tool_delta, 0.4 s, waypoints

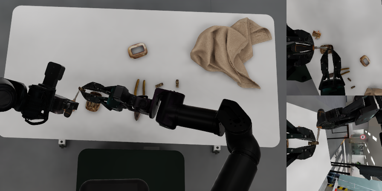R -220 1135 248, -92 24 30, 31 3 95, 11. L -259 1115 194, 23 96 15, 92 -16 -35, 18. Camera 1291, 0 98 20, 100 0 0

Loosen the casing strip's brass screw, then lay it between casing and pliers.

R502496501501501500489 L504497498469501486482
